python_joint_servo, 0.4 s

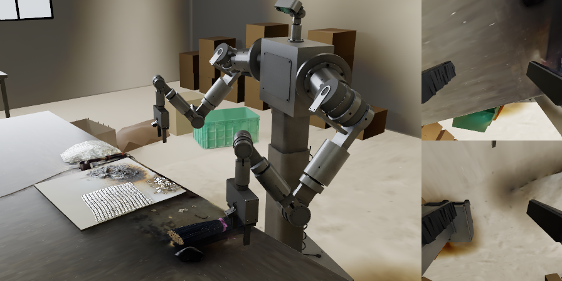R joints 120 -59 -70 -101 11 139 -8, 414 -540 70, -1 -1 -100, 2 -100 1, 96. L joints 55 74 -85 -107 -15 142 -22, 415 523 88, 1 0 -100, -2 -100 0, 96. Camera 944 1675 877, -32 -88 -34, -94 34 0
right.servo_j([2.094, -1.034, -1.230, -1.770, 0.190, 2.422, -0.148])
right.gripper.move(0.096)
left.servo_j([0.967, 1.283, -1.490, -1.867, -0.256, 2.473, -0.384])
left.gripper.move(0.096)

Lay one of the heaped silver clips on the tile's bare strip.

left.servo_j([0.936, 1.403, -1.397, -1.820, -0.186, 2.441, -0.493])
